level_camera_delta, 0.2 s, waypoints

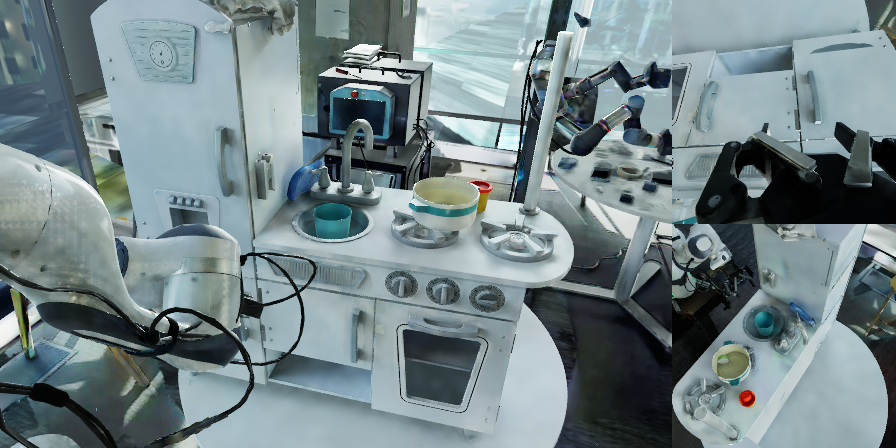R -180 576 725, 29 70 65, -91 -1 42, 88. Camera 486, 0 49 87, 100 0 0

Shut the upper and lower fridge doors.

done
